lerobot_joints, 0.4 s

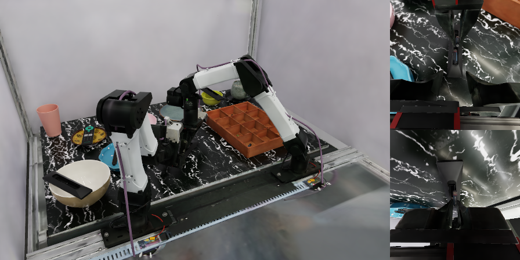R joints 39 130 106 -68 -7 89, 296 10 42, -10 6 -99, -77 -64 3, 9. L joints -38 86 15 42 11 5, 244 81 25, 56 -68 -47, -76 -64 1, 62. Camera -633 421 705, 78 -37 -51, -44 -90 0
{"right_j1.pos": 39.4, "right_j2.pos": 129.9, "right_j3.pos": 105.8, "right_j4.pos": -68.1, "right_j5.pos": -6.8, "right_j6.pos": 89.4, "right_grip.pos": 11, "left_j1.pos": -37.8, "left_j2.pos": 85.8, "left_j3.pos": 14.5, "left_j4.pos": 42.2, "left_j5.pos": 11.0, "left_j6.pos": 5.4, "left_grip.pos": 73}

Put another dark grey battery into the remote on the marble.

{"right_j1.pos": 39.6, "right_j2.pos": 128.8, "right_j3.pos": 105.3, "right_j4.pos": -67.0, "right_j5.pos": -5.8, "right_j6.pos": 89.6, "right_grip.pos": 0, "left_j1.pos": -37.8, "left_j2.pos": 85.8, "left_j3.pos": 14.5, "left_j4.pos": 42.2, "left_j5.pos": 11.0, "left_j6.pos": 5.4, "left_grip.pos": 74}
